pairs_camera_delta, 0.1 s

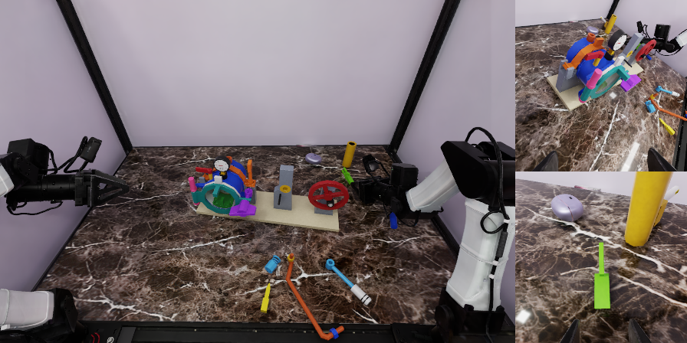R 351 42 876, -30 -21 93, 94 -23 25, 37. L -330 35 610, 84 1 54, 54 15 -83, 71. Camera 634, -2 -76 -65

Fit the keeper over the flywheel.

R: position x=-6 y=-4 z=+12 rotation rx=+0.1 ry=+0.2 rz=-0.3 grip=-1 | L: rotation rx=-0.1 ry=+0.0 rz=+0.0 grip=-1
